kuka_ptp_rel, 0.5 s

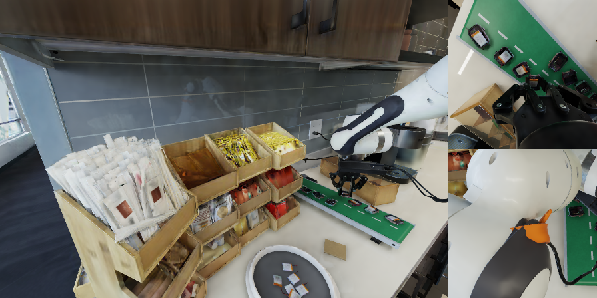R joints -28 11 -5 -122 0 134 18, 473 -308 71, -2 -1 -100, 78 62 -3, 36. Camera 167 491 528, 81 -49 -32, -53 -85 -4

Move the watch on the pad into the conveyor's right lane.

PTP_REL {A1 -0.15, A2 0.75, A3 0.10, A4 -0.51, A5 0.35, A6 1.43, A7 -0.43}
GRIP(0.1)
